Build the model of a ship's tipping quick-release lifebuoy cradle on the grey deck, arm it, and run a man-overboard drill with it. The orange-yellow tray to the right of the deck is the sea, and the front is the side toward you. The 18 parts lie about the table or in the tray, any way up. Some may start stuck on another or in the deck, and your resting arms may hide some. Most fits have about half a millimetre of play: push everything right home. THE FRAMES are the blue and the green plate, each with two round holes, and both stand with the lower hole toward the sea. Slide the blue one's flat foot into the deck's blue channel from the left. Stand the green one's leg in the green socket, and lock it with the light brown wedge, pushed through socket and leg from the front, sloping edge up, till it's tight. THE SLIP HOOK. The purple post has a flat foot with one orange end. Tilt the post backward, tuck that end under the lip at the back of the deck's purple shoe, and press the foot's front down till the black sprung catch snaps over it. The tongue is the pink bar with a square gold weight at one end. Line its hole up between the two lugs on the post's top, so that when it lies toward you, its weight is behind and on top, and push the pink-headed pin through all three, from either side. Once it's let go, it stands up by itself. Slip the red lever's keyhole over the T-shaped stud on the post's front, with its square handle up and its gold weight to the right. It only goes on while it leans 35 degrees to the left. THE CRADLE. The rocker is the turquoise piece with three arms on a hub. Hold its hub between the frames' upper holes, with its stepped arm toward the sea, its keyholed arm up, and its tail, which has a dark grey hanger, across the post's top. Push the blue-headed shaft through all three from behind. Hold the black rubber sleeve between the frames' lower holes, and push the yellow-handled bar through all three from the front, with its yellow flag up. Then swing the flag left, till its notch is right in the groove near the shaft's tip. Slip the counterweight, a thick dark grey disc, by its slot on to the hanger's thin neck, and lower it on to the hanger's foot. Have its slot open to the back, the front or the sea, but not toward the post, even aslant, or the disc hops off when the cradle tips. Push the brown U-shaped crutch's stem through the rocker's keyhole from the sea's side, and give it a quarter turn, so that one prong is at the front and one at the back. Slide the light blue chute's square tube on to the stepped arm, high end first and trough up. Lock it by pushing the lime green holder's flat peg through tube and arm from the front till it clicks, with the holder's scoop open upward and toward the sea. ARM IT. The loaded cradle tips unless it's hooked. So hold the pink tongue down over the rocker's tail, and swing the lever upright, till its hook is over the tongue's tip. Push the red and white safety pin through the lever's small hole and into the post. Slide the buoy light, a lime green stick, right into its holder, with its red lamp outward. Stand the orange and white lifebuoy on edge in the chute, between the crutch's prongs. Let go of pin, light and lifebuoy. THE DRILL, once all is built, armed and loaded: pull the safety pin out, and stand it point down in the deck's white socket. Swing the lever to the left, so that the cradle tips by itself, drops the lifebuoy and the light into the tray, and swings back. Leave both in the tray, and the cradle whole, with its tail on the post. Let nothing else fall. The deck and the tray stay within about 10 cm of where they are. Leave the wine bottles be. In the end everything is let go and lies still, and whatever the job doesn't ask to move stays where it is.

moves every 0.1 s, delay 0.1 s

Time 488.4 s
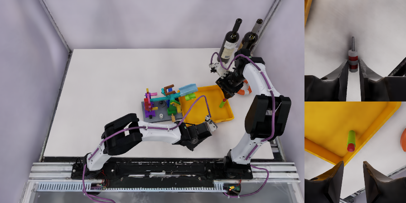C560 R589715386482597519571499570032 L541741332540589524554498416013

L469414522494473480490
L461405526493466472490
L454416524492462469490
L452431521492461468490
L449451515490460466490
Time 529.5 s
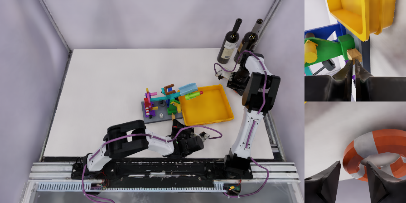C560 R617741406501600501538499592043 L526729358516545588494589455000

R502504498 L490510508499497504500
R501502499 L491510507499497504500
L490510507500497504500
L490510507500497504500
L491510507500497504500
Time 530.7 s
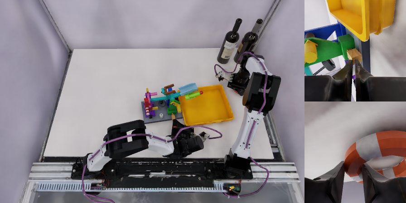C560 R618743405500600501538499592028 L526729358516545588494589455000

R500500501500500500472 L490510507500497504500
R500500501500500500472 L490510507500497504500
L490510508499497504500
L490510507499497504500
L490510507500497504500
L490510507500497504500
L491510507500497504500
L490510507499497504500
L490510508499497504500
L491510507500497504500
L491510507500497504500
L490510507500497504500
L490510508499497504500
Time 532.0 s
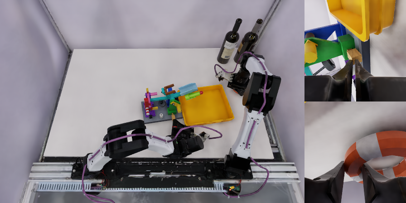C560 R618743405499600500538500592028 L526729358516545588494589455000

L490510507500497504500
L491510507500497504500
R500488501 L498502496499498501500
R500475501 L505494485499500498500
R500453502 L505490484496498495500
R500437501 L505487483493496492500
R495427498500501499490 L506479488489494486500
R490425494500502499490 L509470493485492479500
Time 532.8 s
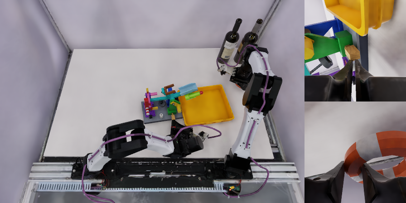C560 R619727410501600505538495592028 L524728356514549586499587451000

R472437495504508495490 L508463495482490474500
R456446498509515492490 L506461497479488471500
R434452506518522490490 L501463494478487472500
R421444514529528489490 L499467490477488474500
R421438517540533493490 L496468486477487475500
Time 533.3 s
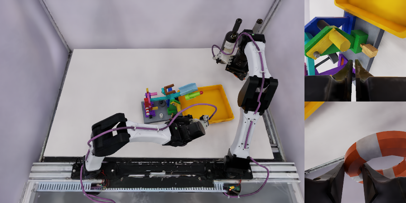C560 R606712411507599510546488588028 L523717359519560578530572438000

R426435519548537498490 L494467484476487475500
R431439514550539506490 L490461482474484473500
R432441513552539513490 L486456480473482471500
R431444509552537521490 L478449476469478468500
R429443505552536527490 L472446472467475466500
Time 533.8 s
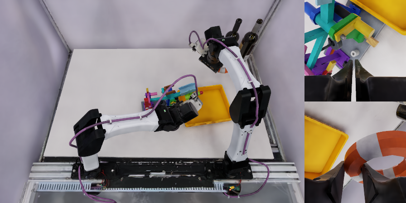C560 R572693413516585550573456552028 L516703358527573563565535433000

R427440499551533534490 L464448470465473465500
R429436495550531540490 L459452468465472465500
R435435490548529546490 L455464469466472465500
R440434486545527549490 L453473470468472466500
R446434482541524553490 L451495475472473466500
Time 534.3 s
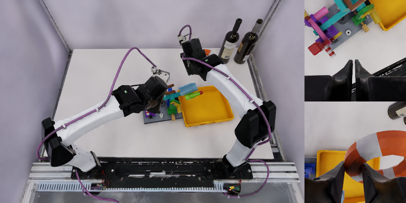C560 R544679405505560580596475513028 L498684353542575551589478460000

R450434479538522555490 L451510480475474466500
R457435475533519557490 L456525487482475466500
R462435472530517559490 L465526495489477464500
R468435469527514562490 L481521498495483468500
R472436465525513564490 L492514500499488472500
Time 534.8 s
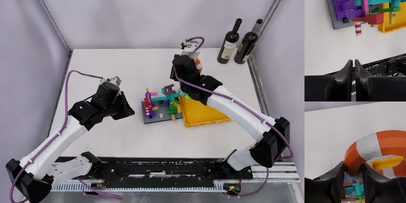C560 R525666391491534594595530498028 L472695348547569555581441504000

R478438464522510565490 L507501501501496481500
R483439464519509566490 L514495501501501487500
R491448472515507559490 L516493502500504492500
R497456480512506553490 L514495501499504495500
R503473497510505540490 L512499500499503497500
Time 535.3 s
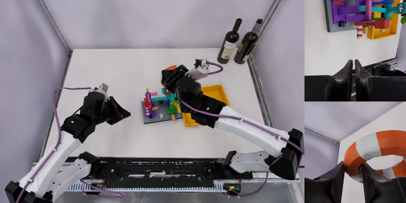C560 R516655378482512598562579502028 L472695348554558561570429506000

R505489510508505530490 L511500499498503498500
R508500515506504520490 L509500499498502498500
R509506516506503514490 L507500498
R510507511505501511490 L505498497
R508507505505500509490 L502497498
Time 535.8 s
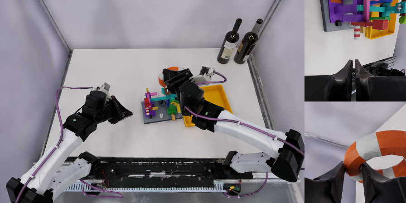C560 R518659380485507599548588501028 L474695348555559559569428507000

R505500501506499509490 L500498499
R504492499506500510490
R504485499507500510490
R504485499506501509490
R504485499506501509490
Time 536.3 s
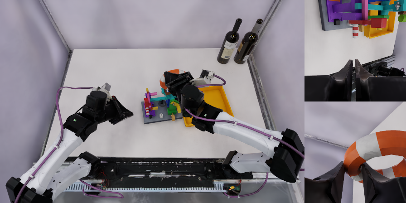C560 R519665381484507598548588501028 L475695348556559558569428506000

R505484499506501509490
R504485499505500508490
R504485499505500508490
R503484499504500507490
R502486500504500506490
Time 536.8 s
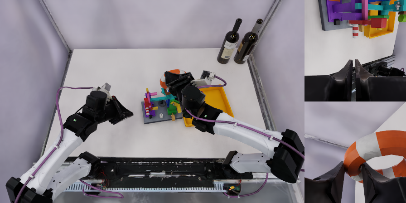C560 R519664381484505599545589503028 L475695348556559558569428506000

R501491500503500504490
R500496501
hold
R499502500
R499503500
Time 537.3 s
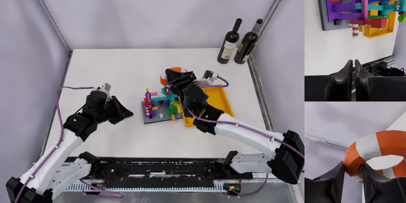C560 R520660381485500599540591506028 L475695348556559558569428506000

R499503500
R499503500
R499503500
R499503500
R500503500
R500503500
R500502500
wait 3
R502504500499500500490
R504507500500501502490
R506514501
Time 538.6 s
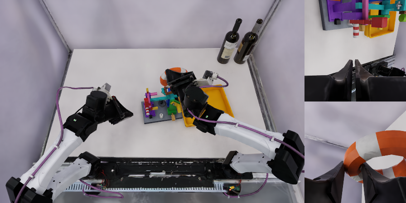C560 R520661381484501599540591506028 L475695348556559558569428506000

R509517501
R510513502501501504490
R510511501502500504490
R508508500502500504490
R507508500502500503490
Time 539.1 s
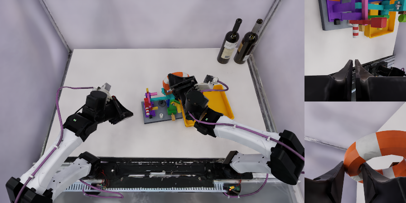C560 R523671382485503599541591504028 L475695348556559558569428506000

R504502500502500503490
R502496500502499503490
R500493499502499503490
R500493499502499503490
R501493499502500503490
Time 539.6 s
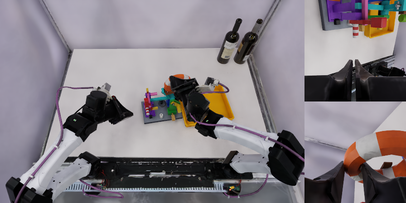C560 R524673382485503599541591504028 L475695348556559558569428506000

R501493499502500503490
R501493499502500503490
R501493499502500503490
R501495500
hold
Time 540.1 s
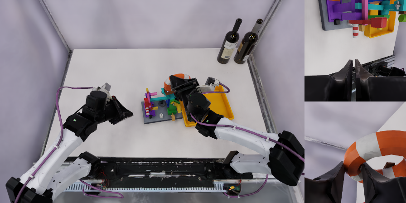C560 R524671382485500599539592506028 L475695348556559558569428506000

hold
R500502500
R500502500
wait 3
R500502500
R501503500
R502507501
R504511501
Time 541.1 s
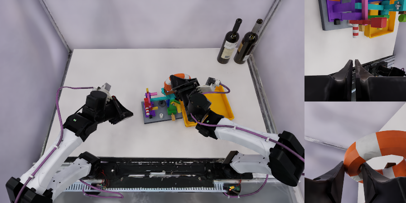C560 R525672382485501599539592505028 L475695348556559558569428506000

R505512501500500499490
R504513501
R502509501
R500507501500499499490
R499505501
